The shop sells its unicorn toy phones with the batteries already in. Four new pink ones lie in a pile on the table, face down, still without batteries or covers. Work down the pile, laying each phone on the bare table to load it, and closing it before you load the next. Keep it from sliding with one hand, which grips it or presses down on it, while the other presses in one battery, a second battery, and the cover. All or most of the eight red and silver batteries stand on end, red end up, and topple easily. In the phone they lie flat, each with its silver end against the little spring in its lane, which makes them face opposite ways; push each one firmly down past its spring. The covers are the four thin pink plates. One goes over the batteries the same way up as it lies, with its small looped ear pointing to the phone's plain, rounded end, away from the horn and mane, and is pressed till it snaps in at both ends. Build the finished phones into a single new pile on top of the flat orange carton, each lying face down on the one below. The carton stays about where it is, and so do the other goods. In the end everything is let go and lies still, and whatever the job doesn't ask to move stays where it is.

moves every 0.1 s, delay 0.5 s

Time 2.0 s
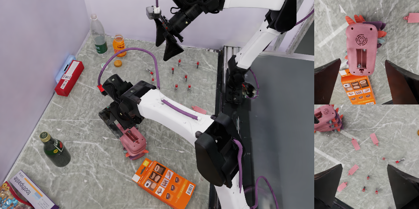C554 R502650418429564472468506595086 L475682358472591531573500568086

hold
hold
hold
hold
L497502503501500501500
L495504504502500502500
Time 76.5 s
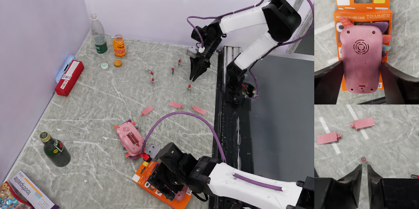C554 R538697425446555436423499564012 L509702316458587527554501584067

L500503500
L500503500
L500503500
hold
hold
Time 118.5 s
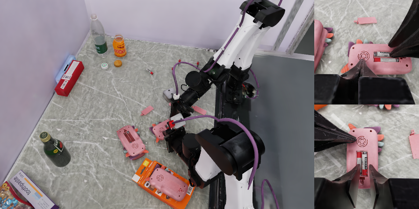C554 R514703376431559458447499585019 L507704367448523582585501553000

R511515509508500488500 L501504499
R513516511512500481500 L501504499
R512513510515500477500 L501504499
R512510509517500473500 L501504499
R514509508517499471500 L500504499
R514507508517499469500 L501504499
R515505509517499469500 L501504499
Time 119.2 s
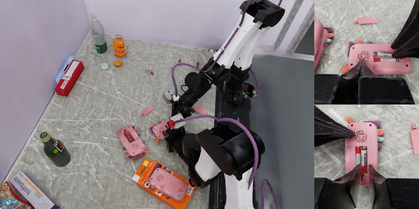C554 R515705378434564460447498585017 L507704367448523582585501553000

R514503510518500468500 L501504499
R514501510518500469500 L500504499
R511500509516500471500 L501504499
R509499508514500473500 L501504499
R507498507511501477500 L501504499
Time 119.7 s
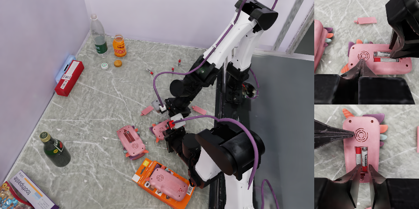C554 R515706377454585473447497584017 L507704367448523582585501553000

R504497504509501481500 L500504499
R503497503505500487500 L501504499
R501497502503500491500 L501504499
R504497503501500494500 L501504499
R504496504500500495500 L501504499
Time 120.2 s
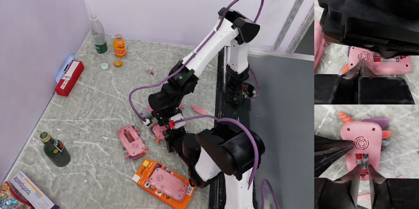C554 R512706375479597490446497584017 L507704367448523582585501553000

R505496504500500495500 L501504499
R505496504500500495500 L501504499
R505496504500500496500 L501504499
R505496504499500496500 L501504499
R504497504499500496500 L501504499
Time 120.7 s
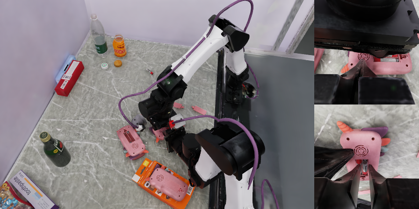C554 R510706374488599496446497584017 L507704367448523582585501553000

R502498503 L501504499
R501498501 L501504499
L501504499
L501504499
L501504499
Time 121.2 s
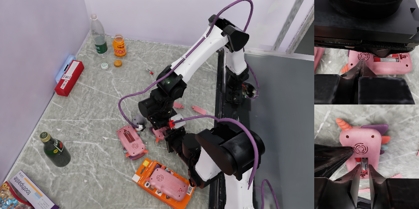C554 R511706375490599496446498584017 L507704367448523582585501553000

L501504499
L501504499
R499501499500500501484 L501504499
R499501498500500501484 L501504499
R498504497500500502491 L501504499
